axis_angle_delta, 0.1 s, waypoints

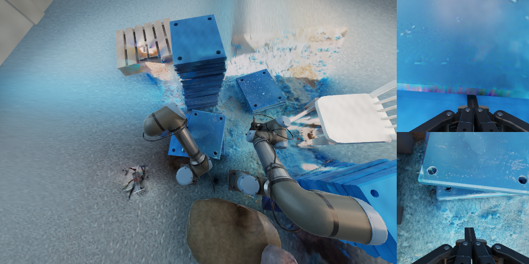R 377 -251 386, -2 37 -93, 100 4 0, 1. L 479 330 113, -1 -37 -93, -100 3 0, 0. Camera 75 74 1317, 29 9 -95, 12 -99 -6

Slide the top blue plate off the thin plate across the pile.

right position: 0.0 0.0 0.0; rotation: -0.04 1.00 -0.01 0.3; gripper: 0.0
left position: -0.1 -0.9 -0.1; rotation: -0.05 0.39 0.92 0.3; gripper: 0.0
